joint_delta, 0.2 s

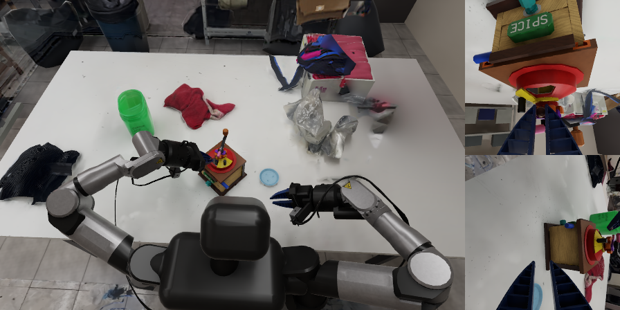R joints -66 -126 66 -131 12 -46 -66, 271 -167 157, 17 79 -59, 46 46 76, 18. L joints -96 88 -67 -116 -65 -49 97, 416 85 192, 38 -59 -71, 85 53 1, 10. Camera -130 -32 1051, 55 3 -83, 5 -100 0

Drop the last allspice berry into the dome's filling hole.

R500500500500500500500499 L503495496500494507498490
